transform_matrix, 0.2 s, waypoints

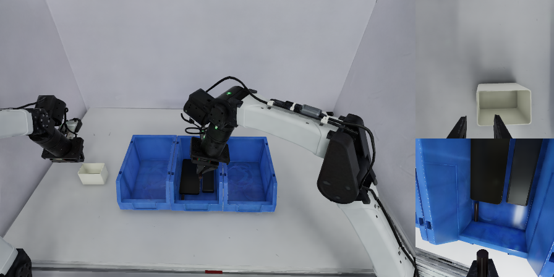R 298 19 145, 5 30 -95, 7 -95 -30, 9. L 378 416 101, 40 1 -92, 0 -100 -1, 28. Camera -179 -6 675, 76 1 -66, 2 -100 0
right matrix: 0.997 0.067 0.046 0.298 0.050 -0.952 0.301 0.019 0.064 -0.298 -0.952 0.145; gripper: 0.009
left matrix: 0.916 0.000 0.400 0.378 -0.002 -1.000 0.005 0.416 0.400 -0.006 -0.916 0.101; gripper: 0.028

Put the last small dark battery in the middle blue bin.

right matrix: 0.999 0.035 0.037 0.295 0.021 -0.945 0.327 0.034 0.046 -0.326 -0.944 0.152; gripper: 0.000
left matrix: 0.916 0.002 0.401 0.378 0.000 -1.000 0.006 0.415 0.401 -0.006 -0.916 0.101
